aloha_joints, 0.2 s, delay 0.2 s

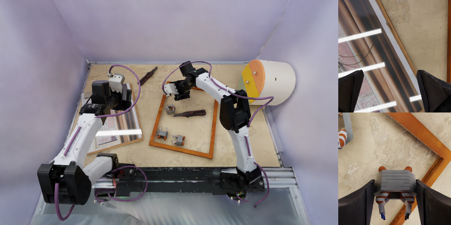R joints 33 136 117 -47 -21 -84, 452 21 61, 10 51 -86, 84 42 35, 55. L joints 2 59 44 -24 7 5, 302 299 167, 75 -9 -65, -12 -99 0, 78. Camera -118 30 856, 48 4 -88, 9 -100 0
[0.041, 1.031, 0.759, -0.427, 0.119, 0.094, 0.90, 0.574, 2.382, 2.047, -0.824, -0.374, -1.472, 0.64]

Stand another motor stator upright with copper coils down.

[0.041, 1.031, 0.759, -0.427, 0.119, 0.094, 0.91, 0.660, 2.461, 2.246, -1.097, -0.063, -1.710, 0.17]
